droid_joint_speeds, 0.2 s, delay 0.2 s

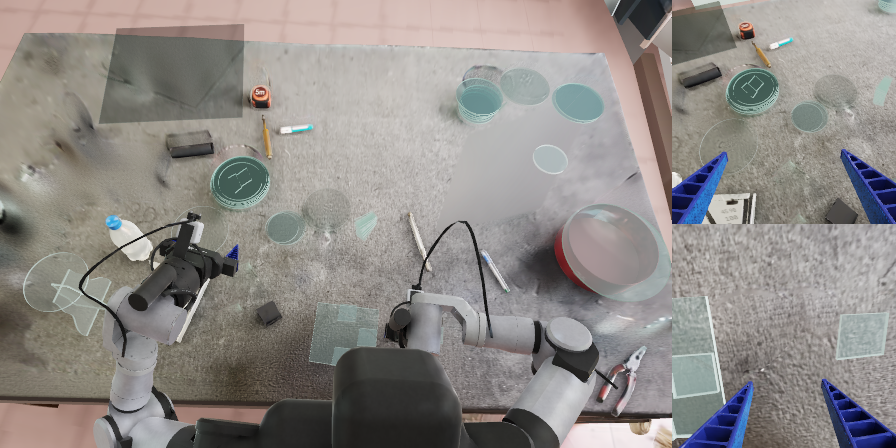R joints -62 -55 71 -124 -58 83 1, 289 -146 49, 16 -2 -99, -12 -99 0, 62. L joints -14 47 30 -132 59 88 84, 439 327 308, 80 -19 -57, -25 -97 -3, 103. Camera 31 58 1263, 44 -1 -90, 3 -100 2

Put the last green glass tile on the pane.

[0.43, -0.23, -0.19, 0.12, 0.24, -0.25, -0.34, 0.39, 0.00, 0.00, 0.00, 0.00, 0.00, 0.00, 0.00, 0.00]
